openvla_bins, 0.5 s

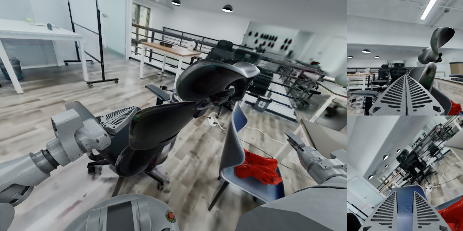R 550 103 666, 10 -47 88, 54 77 35, 40. L -138 -19 480, 67 -50 55, 74 48 -47, 0. Base. Head -22 35. Camera 1174, 19 -83 -53

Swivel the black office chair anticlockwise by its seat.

128 115 120 134 127 113 72 146 129 135 128 128 129 0 128 128 128 128 128
